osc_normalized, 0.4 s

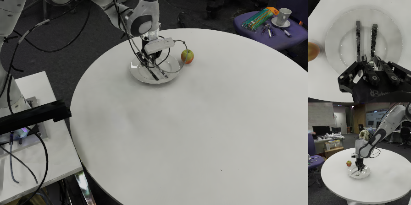R 631 86 47, 2 1 -100, -100 0 -2, 30. Camera 171 -817 852, 32 60 -73, 88 -47 0

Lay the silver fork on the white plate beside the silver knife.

[0.003, -0.001, 0.386, -0.007, 0.004, -0.003, -1.00]
